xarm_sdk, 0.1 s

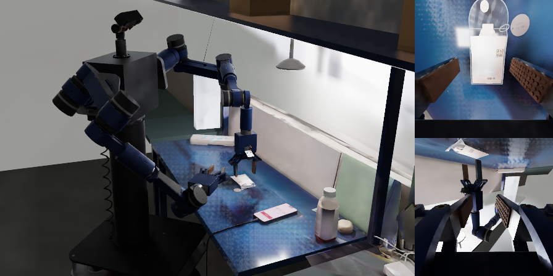R 420 -149 128, 4 100 0, -100 4 1, 38. L 476 33 38, 0 0 -100, -75 -66 0, 74. Camera 935 -1677 843, -32 88 -34, 94 34 0
right.set_servo_cartesian([419.6, -149.2, 128.1, 77.2, 89.6, 164.6])
right.set_gripper_position(426)
left.set_servo_cartesian([476.2, 33.2, 38.4, -179.8, 0.0, -49.0])
left.set_gripper_position(832)

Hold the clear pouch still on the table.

right.set_servo_cartesian([419.7, -149.2, 128.2, 73.6, 89.7, 161.1])
right.set_gripper_position(447)
left.set_servo_cartesian([475.2, 32.2, 24.6, -179.8, -0.3, -49.1])
left.set_gripper_position(848)
